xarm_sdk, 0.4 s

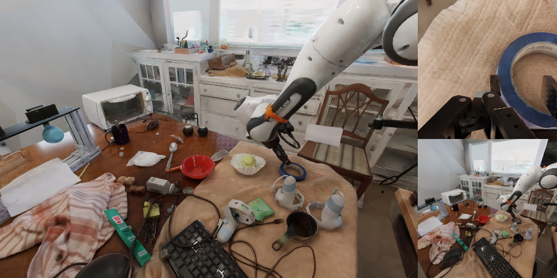R 480 -276 54, -58 -31 -75, -49 87 2, 43. Camera 433 452 555, 45 -73 -52, -85 -52 -1
arm.set_servo_cartesian([480.5, -275.8, 53.9, 178.5, -41.4, -149.7])
arm.set_gripper_position(415)

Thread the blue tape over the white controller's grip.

arm.set_servo_cartesian([464.5, -296.3, 24.5, 180.1, -42.1, -149.9])
arm.set_gripper_position(419)
